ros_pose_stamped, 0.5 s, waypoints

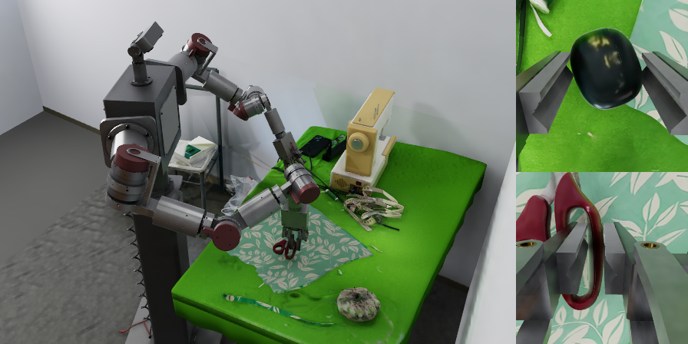R 474 -200 59, 3 20 -98, 99 -15 0, 12. L 484 153 68, 44 -25 -86, -42 -91 5, 50. Camera 490 -1560 1284, -9 82 -56, 99 10 0
right_pose: {position: {x: 0.4745, y: -0.2005, z: 0.0592}, orientation: {x: -0.754, y: -0.648, z: -0.078, w: 0.068}}
right_gripper: {position: 0.0116}
left_pose: {position: {x: 0.4844, y: 0.1530, z: 0.0680}, orientation: {x: 0.944, y: -0.202, z: 0.249, w: 0.078}}
left_gripper: {position: 0.0500}

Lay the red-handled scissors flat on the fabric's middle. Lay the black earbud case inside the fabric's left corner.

right_pose: {position: {x: 0.4638, y: -0.1580, z: 0.0358}, orientation: {x: -0.720, y: -0.686, z: -0.075, w: 0.073}}
right_gripper: {position: 0.0000}
left_pose: {position: {x: 0.4424, y: 0.0838, z: 0.0495}, orientation: {x: 0.880, y: -0.397, z: 0.225, w: 0.130}}
left_gripper: {position: 0.0076}
